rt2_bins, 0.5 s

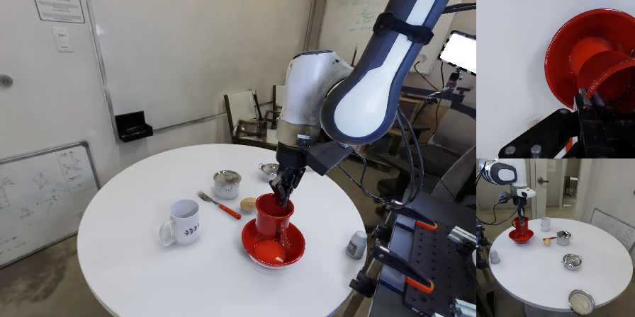R 424 83 151, 0 2 -100, 7 100 2, 5. Camera 231 523 510, 55 -70 -47, -77 -64 6

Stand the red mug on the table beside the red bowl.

0 104 49 135 128 128 128 255
